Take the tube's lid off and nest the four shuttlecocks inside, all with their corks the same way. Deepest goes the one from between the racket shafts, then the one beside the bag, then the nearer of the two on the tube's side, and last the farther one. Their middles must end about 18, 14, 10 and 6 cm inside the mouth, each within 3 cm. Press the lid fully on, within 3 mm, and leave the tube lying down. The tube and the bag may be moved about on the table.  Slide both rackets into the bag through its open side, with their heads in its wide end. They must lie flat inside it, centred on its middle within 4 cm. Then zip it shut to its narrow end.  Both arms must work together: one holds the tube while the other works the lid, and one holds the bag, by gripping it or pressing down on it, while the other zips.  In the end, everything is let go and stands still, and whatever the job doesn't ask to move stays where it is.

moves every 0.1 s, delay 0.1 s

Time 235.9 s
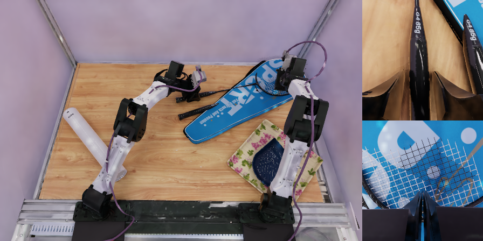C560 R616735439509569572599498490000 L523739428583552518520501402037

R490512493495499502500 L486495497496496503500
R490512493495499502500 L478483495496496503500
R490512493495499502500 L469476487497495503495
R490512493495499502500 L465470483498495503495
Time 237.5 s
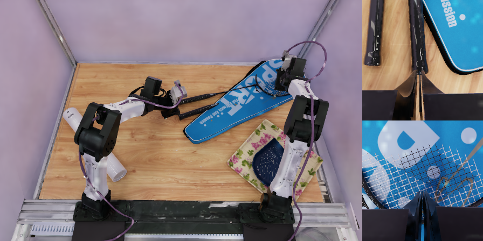C560 R616735439509569572599498490000 L498730397578557525532499405000

R490511493495499502500 L484536501499493503500
R490512493495499502500 L490527509500493502500
R490511493495499502500 L492521511500494502500
R490511493495499502500 L491522508498494503500
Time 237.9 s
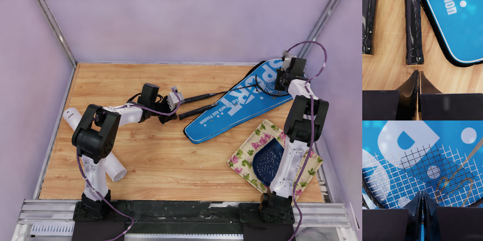C560 R616735439509569572599498490000 L496733396578556528533501406000

R490511493495499502500 L495524507496495504500
R490511493495499502500 L498525508495495504500
R490511493495499502500 L502526509495495504500
R490511493495499502500 L507524511495495504500
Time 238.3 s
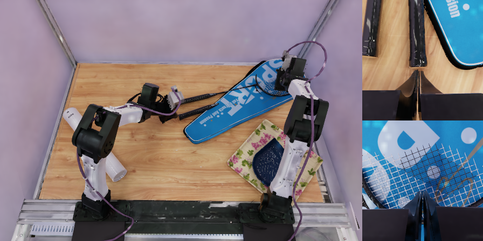C560 R616735439509569572599498490000 L496734396578556529534501406000

R490511493495499502500 L505519513496495503500
R490511493495499502500 L508514514498495503500
R490511493495499502500 L509514512498496503500
R490511493495499502500 L509516511497496503500
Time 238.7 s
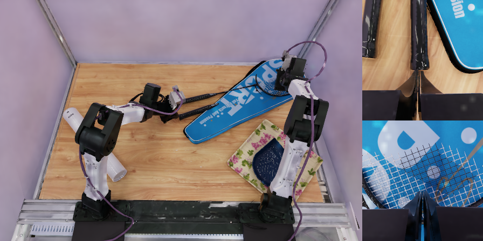C560 R616735439509569572599498490000 L498735398577556529536500407000

R490511493495499502500 L510517511497496503500
R490511493495499502500 L509518511497496503500
R490511493495499502500 L510518510497496503500
R490511493495499502500 L508518510497497503500
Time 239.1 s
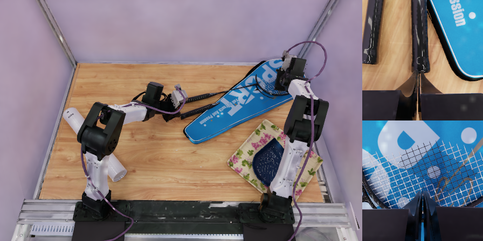C560 R616735439509569572599498490000 L500735399577556530536500407000

R490511493495499502500 L505519509497497503500
R490511493495499502500 L503519507497497504500
R490511493495499502500 L501520506497497504500
R490511493495499502500 L501520506496497504500
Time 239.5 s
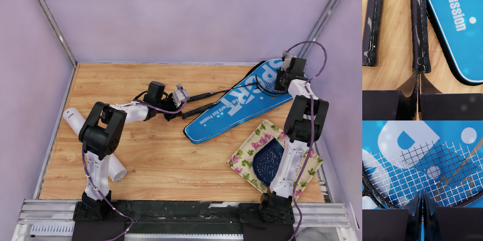C560 R616735439509569572599498490000 L501735400577556530536501407000

R490511493495499502500 L501520506497497504500
R490511493495499502500 L501519505496497503500
R490511493495499502500 L499518499496498503500
R490511493495499502500 L499514496496499502500
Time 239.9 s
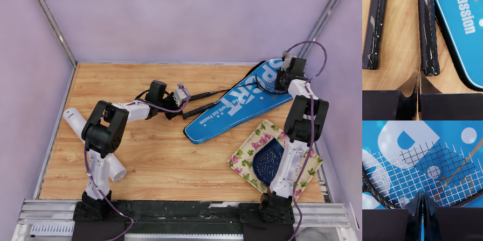C560 R616735439509569572599498490000 L502737402576557531538501407000

R490511493495499502500 L499503497
R490511493495499502500 L500496498
R490511493495499502500 L500495499
R490511493495499502500 L500495499
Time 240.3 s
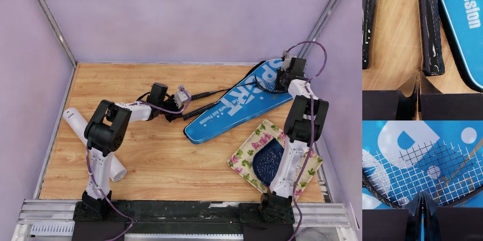C560 R616735439509569572599498490000 L502741401574560531539499408000

R490511493495499502500 L500495499
R490511493495499502500 L500495499
R490511493495499502500 L500495499
R490511493495499502500 L500495500
R490511493495499502500 L500495500
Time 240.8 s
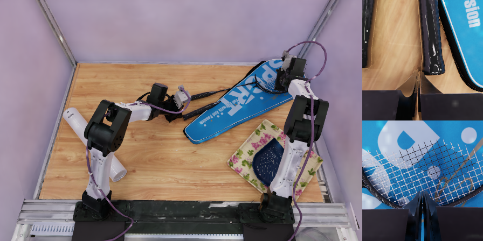C560 R616735439509569572599498490000 L502741401574560530539498408000

R490511494495499502500 L501495500
R488488492495499502500 L497481498
R486464491495498502500 L492466497
R475463482496495502500 L491461500498499497514
R464463474497493502500 L492463506495497495508
R456462473502491501500 L493472510491495494507
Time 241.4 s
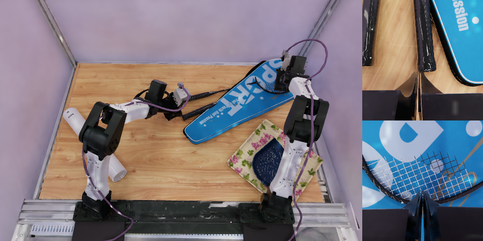C560 R614734435506575566600499491000 L501732399575559529538498408005

R464461484505492500500 L491486511491495496500
R465461491509491499500 L492493511489494496508
R467461495512490498500 L494497513487494495509
R462461490513489499500 L497498516486493493507
